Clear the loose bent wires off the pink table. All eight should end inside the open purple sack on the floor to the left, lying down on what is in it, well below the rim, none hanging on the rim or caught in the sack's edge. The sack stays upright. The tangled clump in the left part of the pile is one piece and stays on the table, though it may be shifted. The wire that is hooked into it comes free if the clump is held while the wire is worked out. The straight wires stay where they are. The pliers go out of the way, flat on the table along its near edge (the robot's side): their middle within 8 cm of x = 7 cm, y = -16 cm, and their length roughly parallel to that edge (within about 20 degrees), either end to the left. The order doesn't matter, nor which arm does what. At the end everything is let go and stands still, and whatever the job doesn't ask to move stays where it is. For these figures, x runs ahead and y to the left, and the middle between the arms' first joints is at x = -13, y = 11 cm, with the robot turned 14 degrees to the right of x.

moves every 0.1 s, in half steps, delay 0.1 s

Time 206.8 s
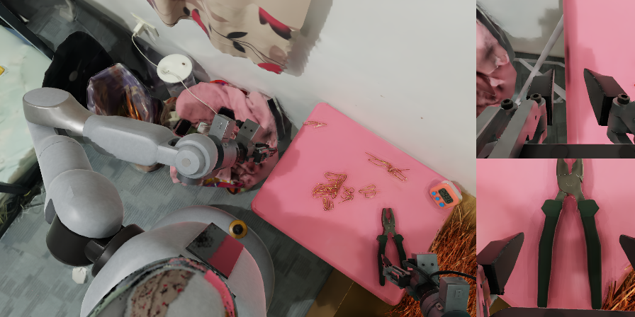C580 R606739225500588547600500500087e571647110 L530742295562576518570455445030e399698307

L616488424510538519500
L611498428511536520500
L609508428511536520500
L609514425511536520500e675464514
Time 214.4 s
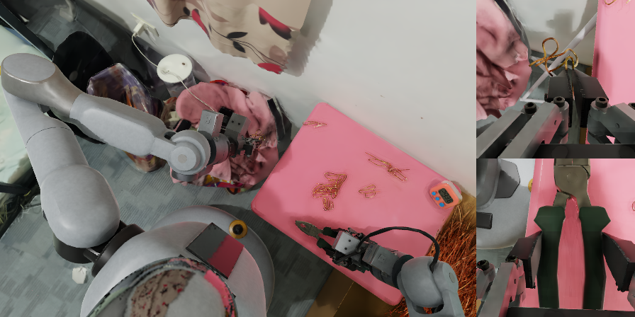C580 R563748234460588524550499586053e595648132 L517745304556579525581454463007e392675316

R496528496 L390540571491460508493
R496518496 L392544566490460507493e436462451
R496512496 L389548572490458507493e444464454
R497508497 L389550569490458507493
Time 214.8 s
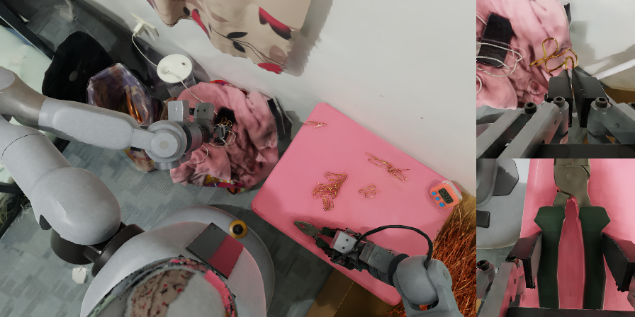C580 R563752234460588524550500586053e596649134 L494754316543584533590457493007e377665307

R497504497 L386550569490458510493
R497504497 L383552566491462511493
R497504497 L384550568494468511493
R497502497 L380554563497478514493
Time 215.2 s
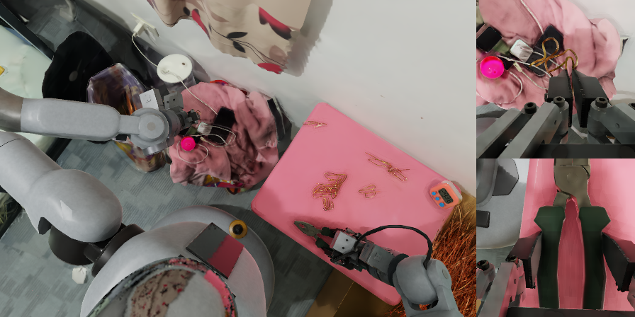C580 R563753234459588524550500586053e596649134 L471765328528589535590463522007e370657301

L379554562501486516493
L375556555498488516493
L376556553498488516493
L373554556500488517494
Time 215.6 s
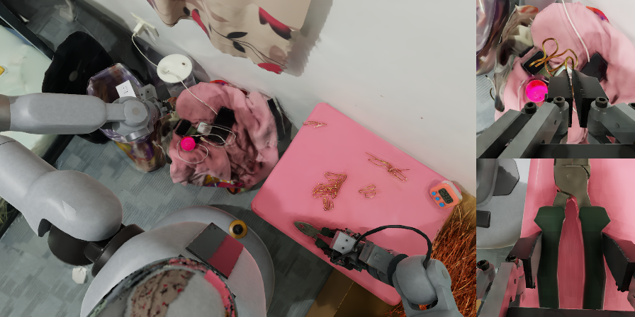C580 R563753233459588524550500586053e596649134 L447777338515592535591473532007e367652297

L373556550498488516493
L372558552498488516493
L372560552498488516494
L382570551500486517494
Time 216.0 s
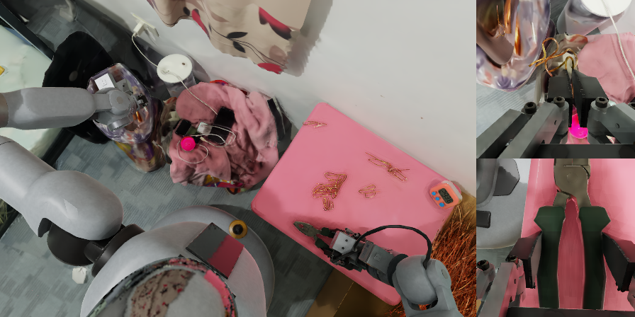C580 R562753233459588523550500586053e596649134 L422789347503594534590483540007e367652297

L389580546498486518493
L403594541498490516494
L407600542500490514493
L420612536498494510494e521596502
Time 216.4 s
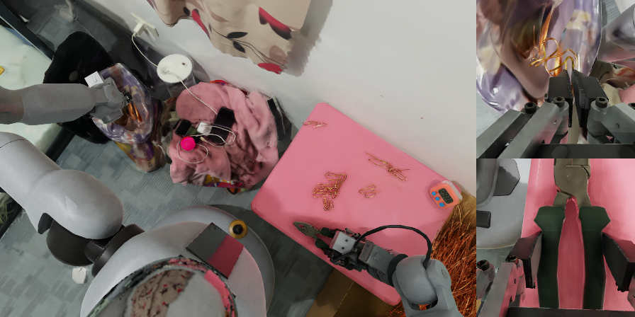C580 R562753233459588523550500586053e596649134 L402807354490594531588494548007e371662301

L430618534500498506494e524608490
L437626525500496506494
L449626525500498508494
L466616525501498507494
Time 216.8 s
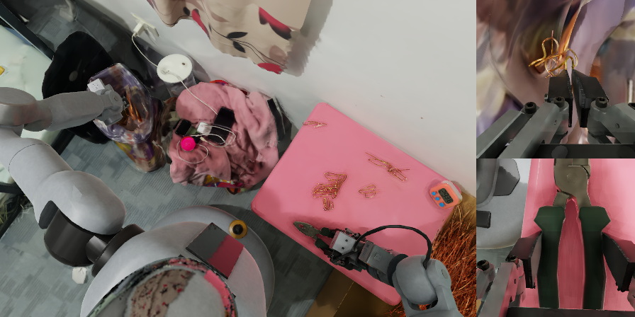C580 R562753233459588523550500586053e596649134 L392834358487595529587497548007e378683301

L466606522503498506494
L469582522
L470566518500498506494
L473542518500498506494e553558482
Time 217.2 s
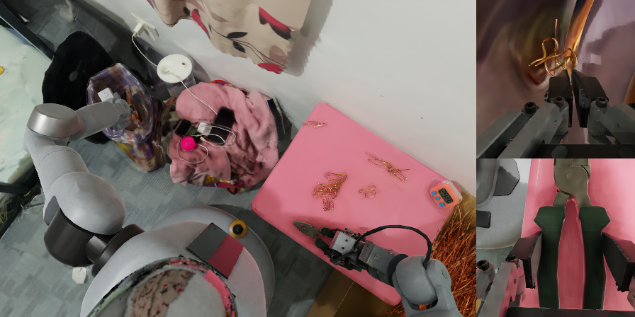C580 R562753233459588523550500586053e596649134 L390856359485595528588499548007e392704298

L479524518e538542482
L480508511
L487500507
L496498504
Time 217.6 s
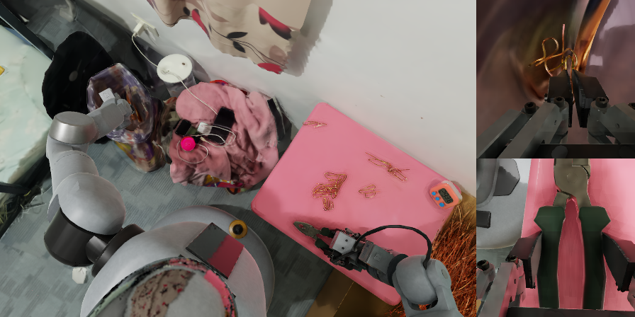C580 R562753233459588523550500586053e596649134 L387861361483594528587501549007e399711296

hold
hold
hold
hold
hold
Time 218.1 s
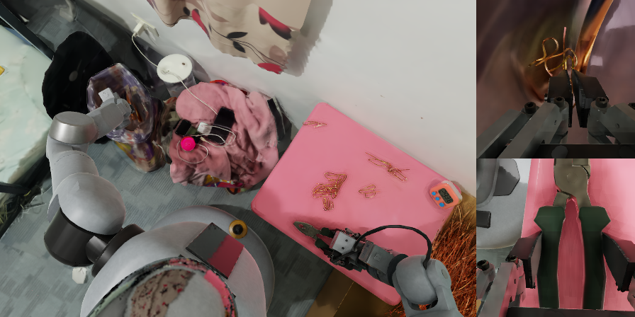C580 R562753233459588523550500586053e596649134 L387860362483594529587501549007e399711296

hold
R500500500500500500516 L500498500500500500523
R500498500500500500516 L500496500500500500523
R501486499501500499514 L501482499501500499519
R506474497 L500468500503500500505
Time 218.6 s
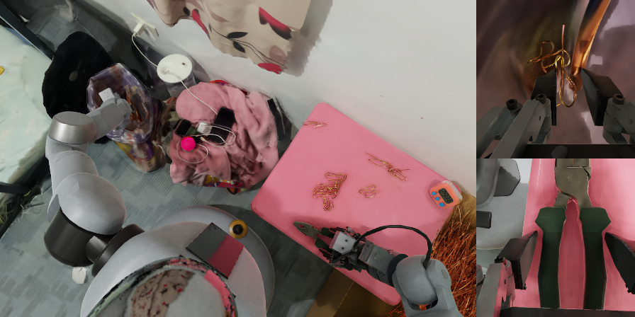C580 R562752233459588523550501586065e596649134 L387860361483594529587500549027e397710296

R511450509501502501500 L509440497
R514432523504502504500 L523418492499500496500
R510450562517506520500 L530388491502500493500
R506474592526510536500 L536374485502502493500
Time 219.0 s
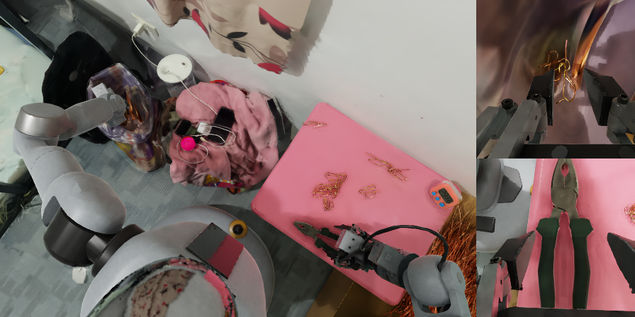C580 R562742237454585527551500586067e595648133 L385845362482594530586500550029e385696298

R513506588524512536500 L553372477499504493500
R514526575518510530500 L561372474499504493500e445394492
R512530550511506523500e533496563 L575378469500504492500e456404489
R512526533507504516500e526488553 L583382467502504490500
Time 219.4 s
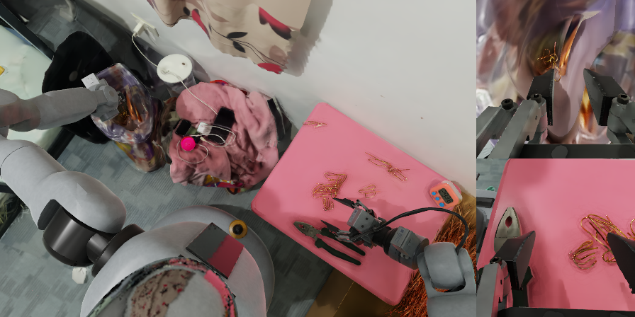C580 R562741255437565543556499583067e601650142 L392818359485594531587497550029e371673298

R514518512501504504500 L598394460502508487500
R508512500 L602400459502514484500
R504502499 L614414454502514482500
L618420455503514483500
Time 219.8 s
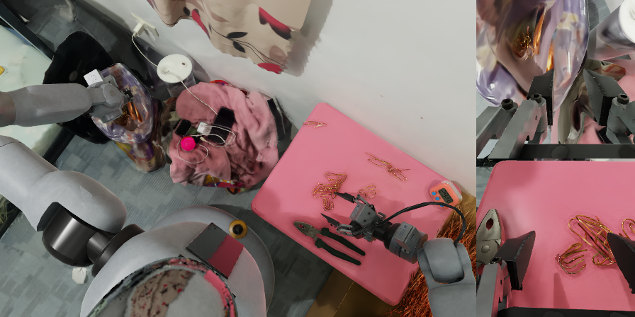C580 R563744258435561545557500582067e604649148 L407798354493594533589490545029e367656297

L628432451503514483500
L627436452502512484500
Re503490506 L628440451502512484500
Re504490507 L627436455504512485500
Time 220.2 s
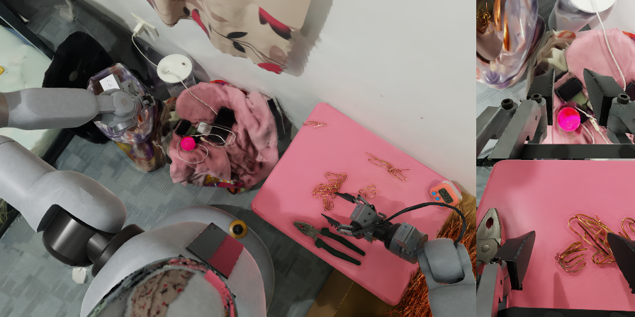C580 R563744258436562546558500582067e604649148 L434783344508593536590478537029e367651297

L628440448503512483500
L628440445503512483500
L625440445502514484500
L624440444502516484500
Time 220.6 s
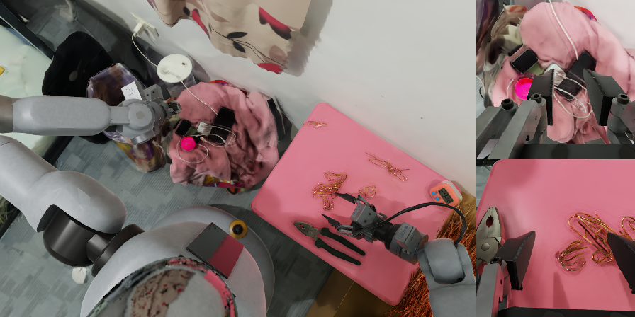C580 R563744258436562545558500582067e604648149 L458771335520591537590468528029e368656298

L622440442507528487500
L621440438511540489500e513574499
L620442434511542489500e517582495
L614446434510540490500
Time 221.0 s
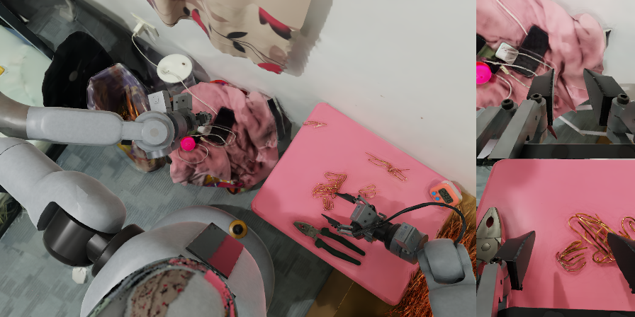C580 R563744258436562545558500582067e604648149 L483759324536586537591460505029e371669299

L616444432510542490500
L616444432510542490500
L616452430511542492500
L617456431513544490500e576596507
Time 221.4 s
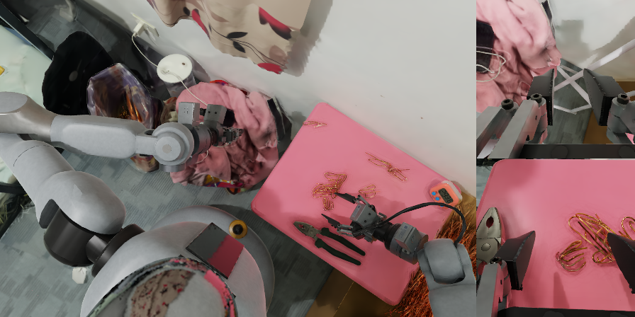C580 R563744258436562545558500582067e604648149 L507748311551580530585455474029e380687300

L617464431510542490500e586592505
L617470439509540492500
L617482439493528507500
L618490441478516521500
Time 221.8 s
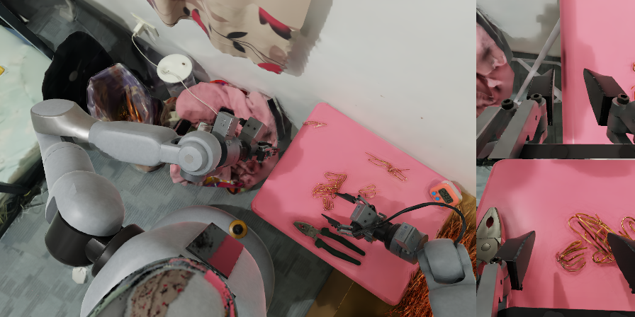C580 R563744258436562545558500582067e604648149 L532741295562577516571454448029e401705303

L625490445476514524500
L622500451477512525500
L607510461480508522500
L591514467481508521500e624456524
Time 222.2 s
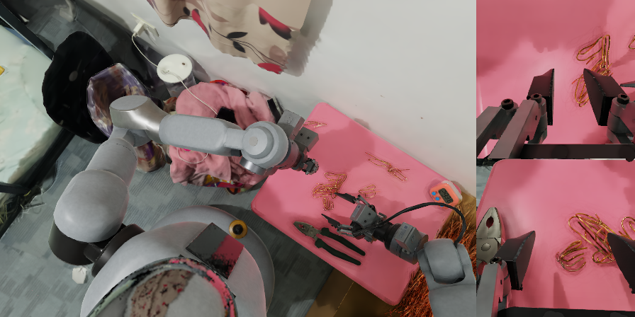C580 R563744258436562545558500582067e604648149 L557740281549587495573456448029e440712308

L561516480486506517500e582446532
L544510496493502510500
L518510499497500506500
L506504500e508486509
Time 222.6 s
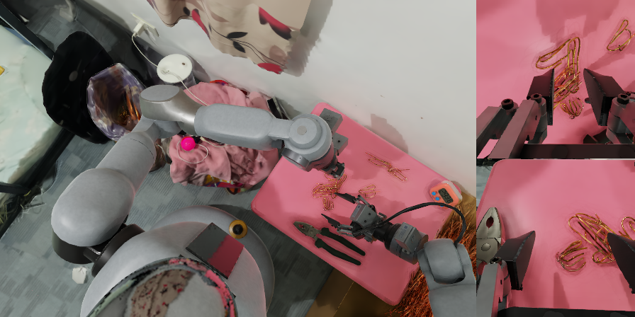C580 R563744258436562545558500582067e604648149 L569741277541590485575458449029e458706311

Le501488510
L497502506
L497502503
L497502503
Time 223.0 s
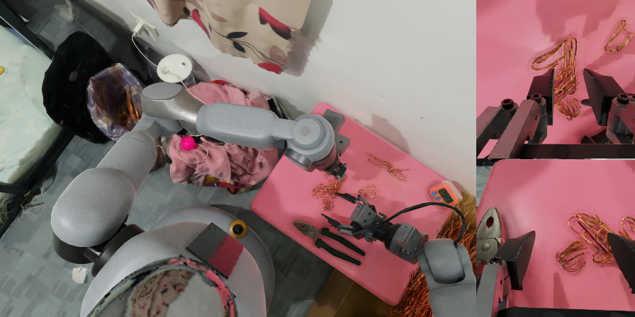C580 R563744258436562545558500582067e604648149 L569742276540590485575458448029e458705312

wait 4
R487514510500500500460 L506516497500500500482
R474526519500500500460 L513530493500500500482
R467534518499500501460 L513538487499500501487e507482513
R469536517499500501474 L514536486e508472520
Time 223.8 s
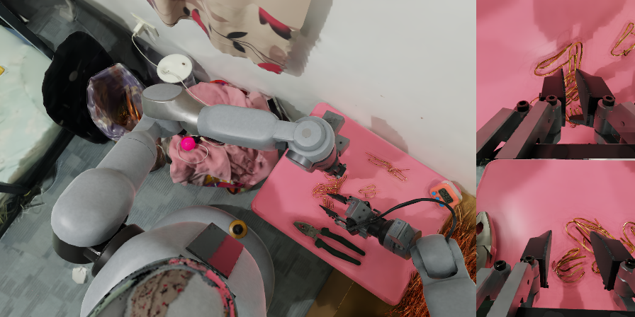C580 R561746260436562546558499581037e605648152 L570745277540590485575458449014e458705312

R474528511499500501485 L510528502
R484522507500500500494 L507522499
R494514503 L507510496e505470520
R497510500e505490517 L504506493e505460526
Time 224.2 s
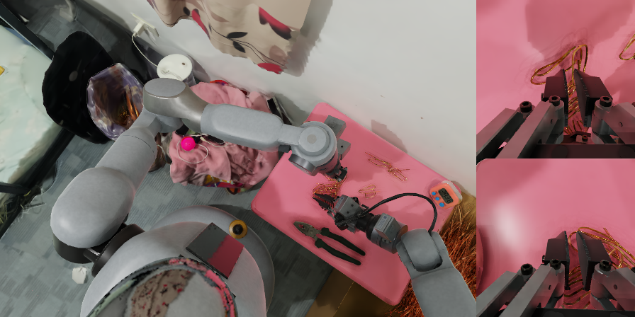C580 R556751264436561546558499581011e607649158 L573751275540590484575458449012e459702314

R501506499e504488513 L501502507
R503504497
R504502499
hold
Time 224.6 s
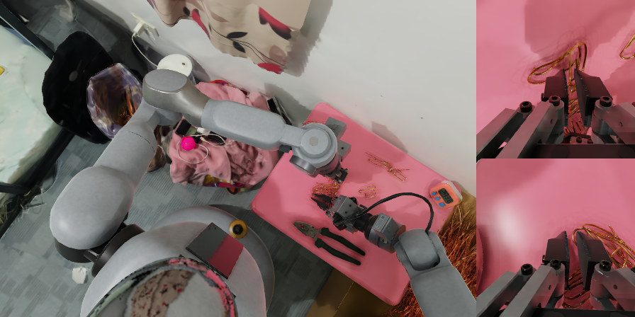C580 R555752263436561546558500582011e608648160 L573752275540590485575458449012e460697317

hold
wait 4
R500500500500500500489 L500500500500500500489
R500500500500500500489 L500500500500500500489
R500500500500500500495 L500500500500500500495
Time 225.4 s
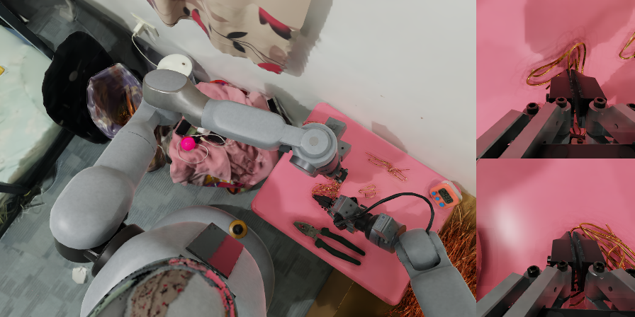C580 R555752264436561546558500581004e608648160 L573751275540590484575458449003e460697317

hold
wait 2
L501500496
L504500490
L506498489e513476510
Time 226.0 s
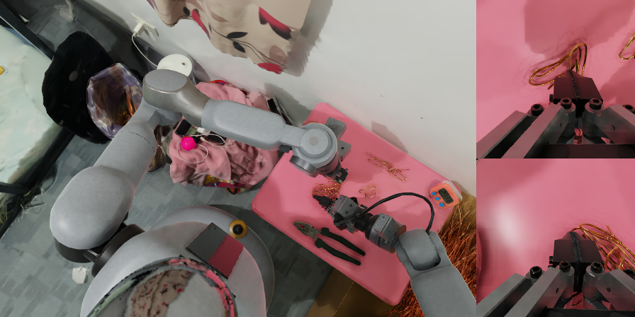C580 R555752264436561546558500581002e608648160 L573752274540590485575458449001e460697317

L510498487e514470514
L513500493
L518500493
L526498492
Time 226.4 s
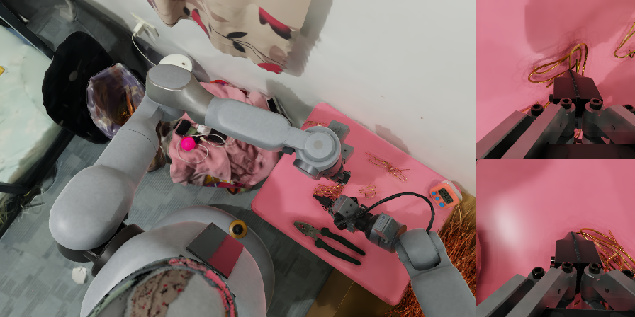C580 R556752264436561546558499581000e608648160 L575752273540591485575458449001e463693319

L530498493e531478500
R499502501 L528490495e530472505
R497500506e504492513 L523482500
R496500507e504492516 L513470499
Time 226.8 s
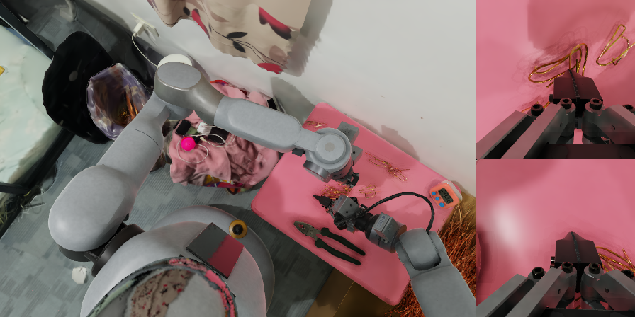C580 R555752264436561546558500581000e608648160 L580750271540590484575458449001e468690318

R497498508 L506462500
R498498507 L504452499
R500498508 L504446493
R501498507 L504462490e508476509
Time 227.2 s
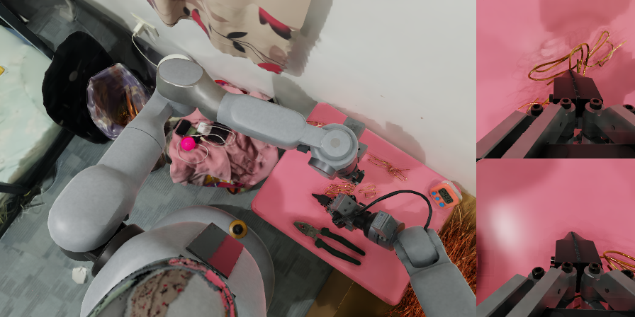C580 R554752265436561546558500582000e608647162 L581744273539591485576459449001e470687319

R503498506 L503484489e506484506
R504498504 L500498492
R504498504 L499500493
R504498504 L499500493
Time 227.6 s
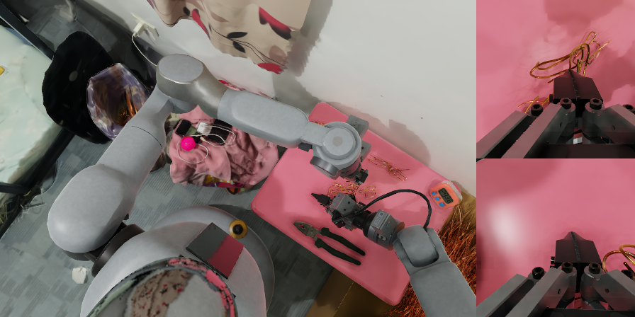C580 R554752265436561546558500582000e609647162 L582740272540590485575458449001e471685320

R503498503 L499500493
R503498503 L499500493
L499500493
L497500494
L499500496
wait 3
L496506501
L490512504
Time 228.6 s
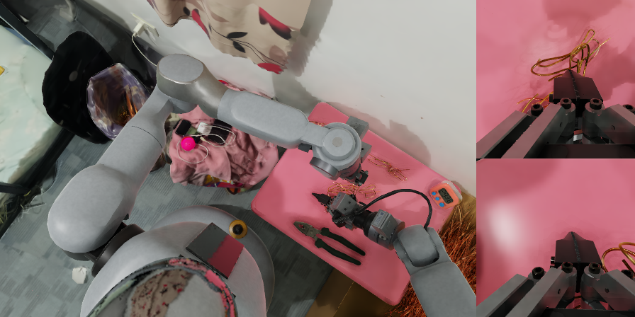C580 R555752265436561546558500582000e609647162 L582740272540590485575458449001e470685320

R501498501499502496500 L484518510
R501498501499504493500 L484518510
R496496499500502492500 L487514510
R494498494499502493500 L493508510
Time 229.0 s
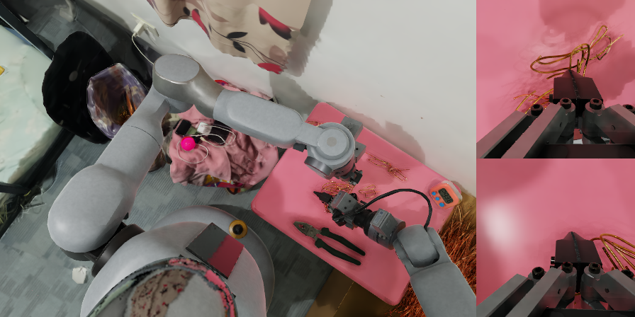C580 R556752267439564547560497580000e608647161 L579743272539590484575458449001e468686321

R492498491499502493500 L495508518
R493500490496502490500 L495510518
R492498489496502490500 L494510517e489492508
R490498490497502491500 L494508517e490492507
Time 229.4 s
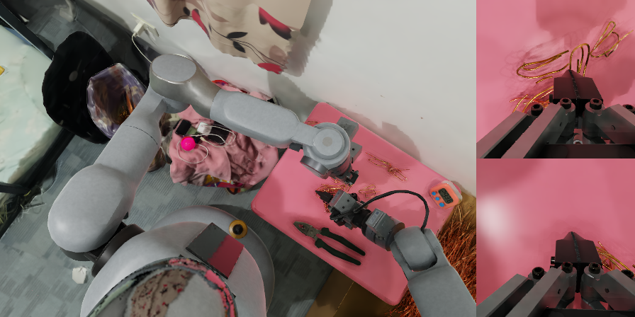C580 R557751267445568549562493578000e607646158 L577745272539590483575458448001e466686321

R490500487497502491500 L497504520
R489502489497502491500 L498504518
R490500490497502491500 L498506516
R492500489496502490500 L498506516
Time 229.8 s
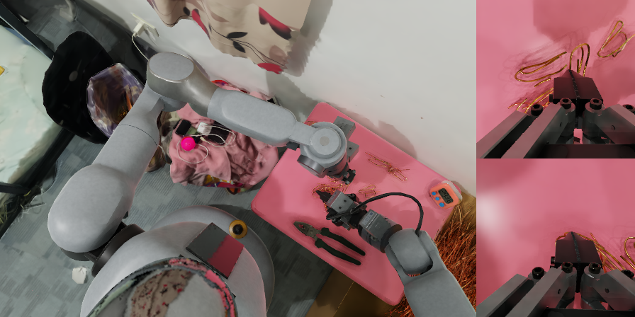C580 R557750267452572550563489577000e607645155 L576747273539590483575458449001e465686322

R492500489497504489500 L497506517
R492498489497504489500 L497506517
R489498489496502490500 L496504515
R490498490497502486500 L497504514
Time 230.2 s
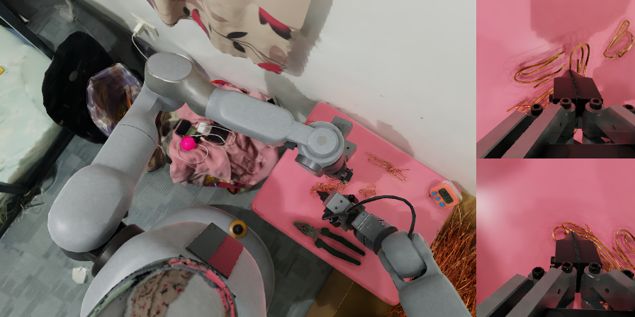C580 R558749267460576551565485574000e606644153 L575748274539590483575458449001e463686322

R493496490497504483500 L500504514
R490494490497506483500 L500504514
R487498490499502490500 L501502516
R486498488497500491500 L501500516
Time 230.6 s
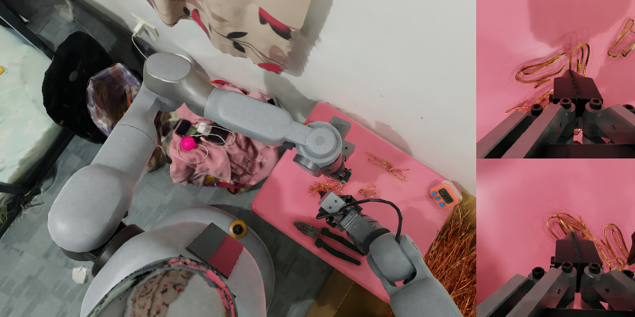C580 R559748267471580552566477572000e605644152 L574749274539590483575458449001e463687322

R496498490496504487500 L503500514
R489498491499502493500 L503500514
R487500493 L503500514
R492504491 L501500510
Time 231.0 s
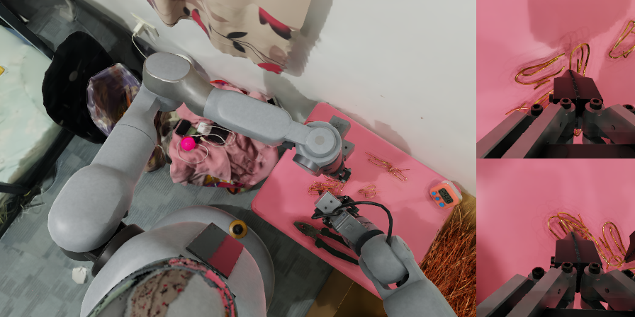C580 R559747266478582553566473570000e605644152 L574749274540590484575458448001e462687322

R492504491 L501500507
R492506491 L503498506
R492506491 L501498504
R494504491
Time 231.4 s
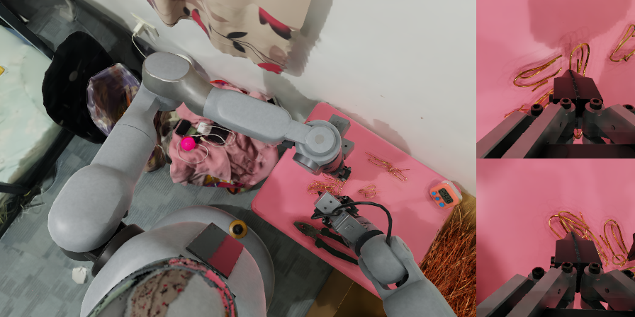C580 R558747266477582552566473570000e605644152 L574749275540590484575458449001e462687322

R497502494
hold
hold
hold
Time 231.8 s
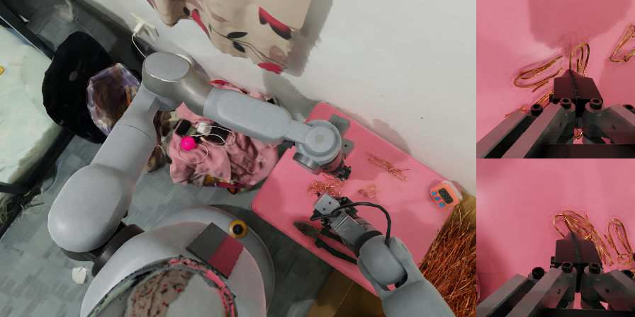C580 R558748265477582552566474570000e605644151 L574749275540590484575458449001e462686322

R500500500499500499514 L500492500
R500498500500500500512 L500484500
R499486499500500500509 L497462500
R501480496 L493444501
R509460492 L462440518509496492500
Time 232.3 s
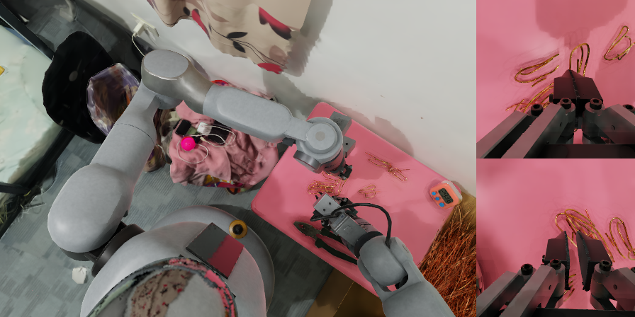C580 R558746264477583551566474571011e604644149 L574744276539591485575459449001e460685324

R517444483 L430448532516494485500
R543432470503506506500 L396476534520494480500
R561430454505514511500 L382494536523492478500
R586446450505520514500 L368512533523492478500
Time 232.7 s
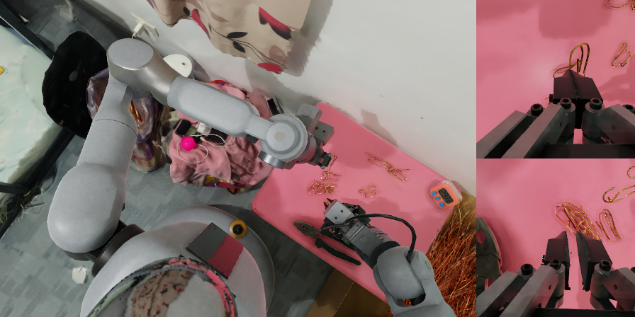C580 R563736258475582551568477569011e596646136 L559736287551586500574456449001e441681327

R593460449505520514500 L374512531524492476500
R603468445504522513500 L374522531516486485500e334504455
R601470443503522514500 L375528532506480492500e347496443
R603470442503522514500 L381534544497470500500
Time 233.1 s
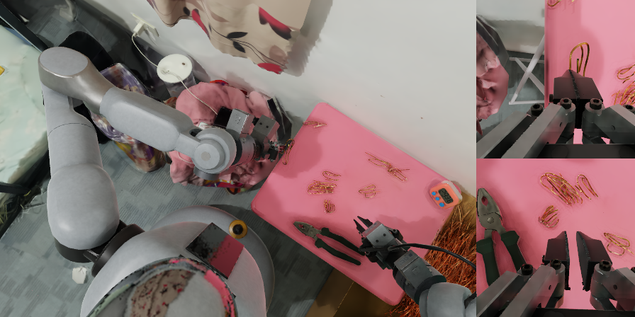C580 R579728246473578556579484560011e580656117 L533739298561577520574454450001e407680322

R603470442503522514500 L385538548490464507500
R603470442504522516500 L389540552487464507500
R604470441504522516500 L387544556487464507500
R593474446503520511500 L389550558489462508500e430460451
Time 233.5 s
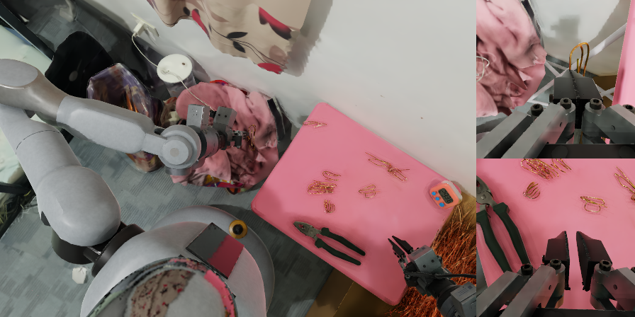C580 R598722234472574561587494548011e573660112 L508747310552580530585454474001e385672312

R580476453501516510500 L390552559489460508500e444464457
R557482467503512509500 L386556561489458508500
R544488477501510504500 L385556562489458508500
R521494488 L383558558489460511500
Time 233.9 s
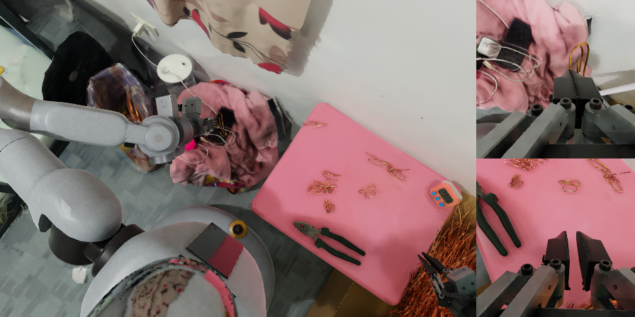C580 R611718225473571565592499539011e571661111 L485758322538585536591458505001e373663304

R511496497 L380558558490462513500
Re503484500 L382558553493474513500
Re503482500 L379560553497486514500
L376562551496488515500
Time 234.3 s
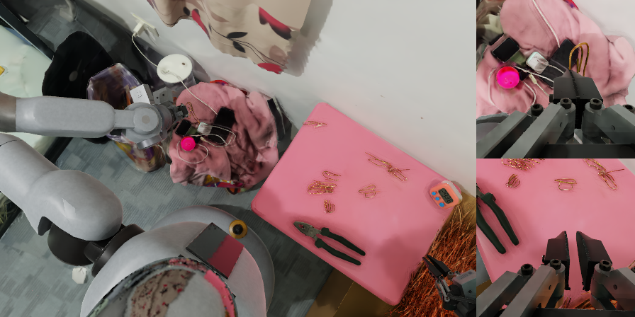C580 R612717224473571565592500538011e571660110 L462769334523590537590466527001e368655299

L375562546496488515500
L375560546497488517500
L371562542497486517500
L374562542496488515500
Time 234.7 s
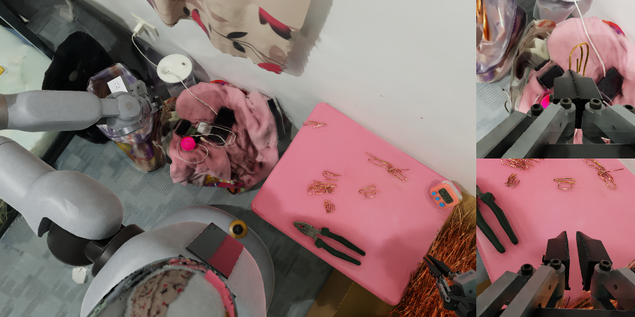C580 R613717224473571565592500538011e571659111 L438781343511593536591476535001e367651297

L371564542497488517500
Re501484499 L376572545497486517500
Re501482499 L386582538494488517500
L395592538497488517500
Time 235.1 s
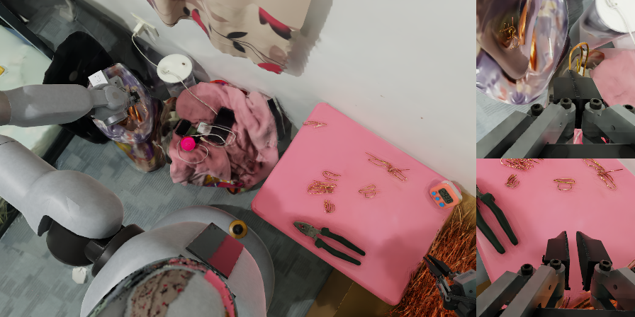C580 R613717225473571565593500538011e572658110 L413794351497594534589487543001e368654298

L400602535497486517500
L415614530497492511500e521594505
L423618533498498507500e521602493
L429626524498496507500
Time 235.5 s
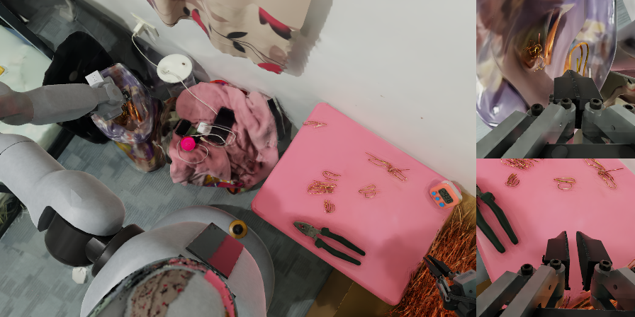C580 R613717224473571565593500538011e572657110 L397816358488594531588495548001e373670301

L442628526498496507500
L460620522497498506500
Re503484500 L462610521498498507500
Re503484500 L469588519500498506500
